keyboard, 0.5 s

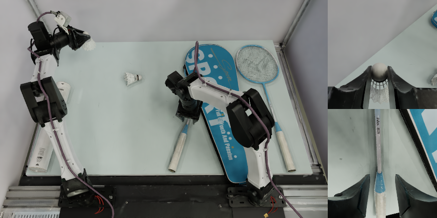R 82 904 484, 16 97 19, 94 -9 -32, 41. L -353 747 817, 70 9 71, 71 5 -71, 23. Camera 947, -2 86 51, 100 2 0

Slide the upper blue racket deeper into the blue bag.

R> a8 r4 s45 z5 L> x11
